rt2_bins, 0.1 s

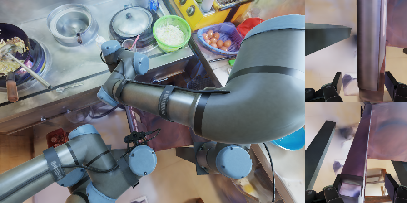R 307 124 77, -40 -11 -91, 26 -97 0, 65. L 20 73 78, -3 14 -99, 26 -96 -14, 65. Camera 68 12 765, 32 -2 -95, -3 -100 2

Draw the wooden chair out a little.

0 129 128 128 128 128 128 68 129 129 128 129 128 127 68
